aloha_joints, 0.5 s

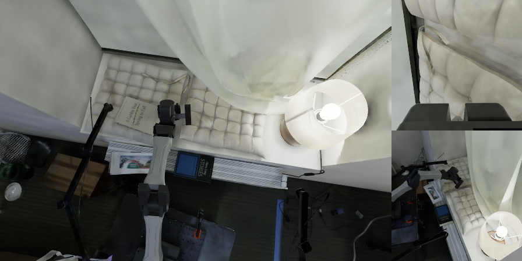R joints 15 157 137 -24 -5 86, 649 230 97, 68 27 -68, -64 -25 -73, 0. Camera 364 -45 1046, 22 8 -97, 33 -95 0
[0.257, 2.735, 2.391, -0.411, -0.084, 1.493, 0.00]

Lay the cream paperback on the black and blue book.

[0.259, 2.735, 2.395, -0.403, -0.084, 1.496, 0.00]
